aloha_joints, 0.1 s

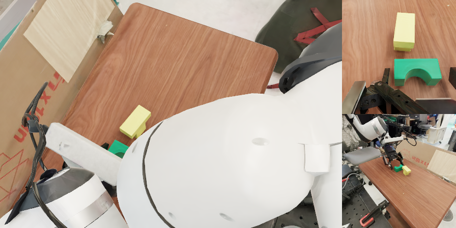R joints 32 58 -10 -88 -38 112 -36, 580 79 20, -7 -78 -63, -100 7 2, 84. Camera 356 350 863, 20 -41 -89, -90 -44 0
[0.553, 1.015, -0.172, -1.529, -0.668, 1.954, -0.627, 0.95]

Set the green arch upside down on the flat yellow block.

[0.558, 1.026, -0.181, -1.513, -0.678, 1.953, -0.622, 0.49]
